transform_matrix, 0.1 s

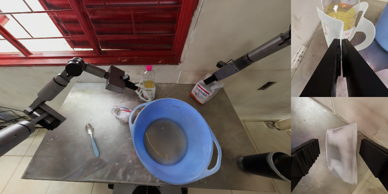R 688 -333 180, 29 20 -94, 56 -83 0, 72. L 663 93 118, 10 -76 -64, -98 -19 7, 3. Base. Head 3 57. Camera 297 1 580, 54 5 -84, 5 -100 -2
right matrix: 0.777 0.558 0.292 0.688 0.522 -0.830 0.197 -0.333 0.352 -0.001 -0.936 0.180; gripper: 0.072
left matrix: 0.173 -0.980 0.097 0.663 -0.621 -0.185 -0.762 0.093 0.765 0.072 -0.640 0.118; gripper: 0.003
base: 0.000 0.000 0.000
head: 0.050 1.000

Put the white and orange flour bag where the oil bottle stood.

right matrix: 0.778 0.558 0.289 0.687 0.523 -0.830 0.194 -0.333 0.348 0.000 -0.937 0.171
left matrix: 0.172 -0.980 0.096 0.663 -0.620 -0.184 -0.762 0.093 0.765 0.072 -0.640 0.118; gripper: 0.000
head: 0.048 0.997
